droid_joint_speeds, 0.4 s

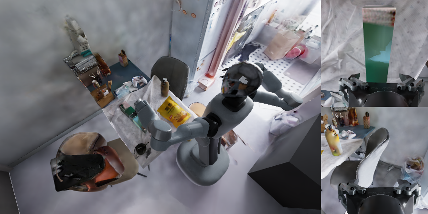R joints -135 50 111 122 56 -30 -49, 300 -448 219, 76 31 -57, 38 -93 1, 101. L joints 84 32 -34 -106 43 -27 22, 512 426 134, 47 4 -88, -10 99 0, 101. Camera -98 659 1201, 41 -35 -84, -65 -76 0

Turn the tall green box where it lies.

[0.00, 0.00, 0.00, 0.00, 0.00, 0.00, 0.00, 0.00, 0.27, 0.10, -0.09, 0.11, -0.01, 0.14, -0.10, 0.00]
